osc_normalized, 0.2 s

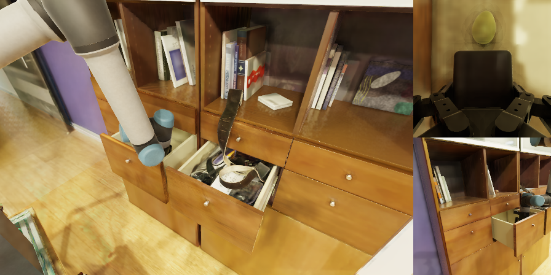R 569 37 60, -5 25 -97, 98 19 -1, 76. Camera 205 -594 708, 61 55 -57, 68 -73 1

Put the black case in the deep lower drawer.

[0.000, 0.000, 0.000, 0.001, -0.009, 0.001, -1.00]
